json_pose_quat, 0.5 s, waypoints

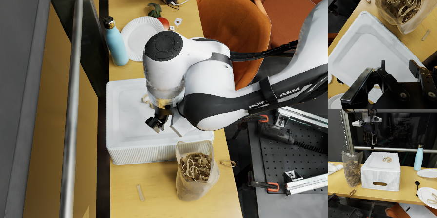R 655 17 269, -2 -1 -100, 61 79 -2, 56. Camera 640 332 985, 4 -44 -90, -100 -6 -1
{"arm": {"position": [0.655, 0.017, 0.269], "rotation": [0.009, -0.323, -0.946, 0.007], "gripper": 0.056}}

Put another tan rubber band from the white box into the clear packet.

{"arm": {"position": [0.693, -0.086, 0.235], "rotation": [0.004, -0.611, -0.791, -0.001]}}
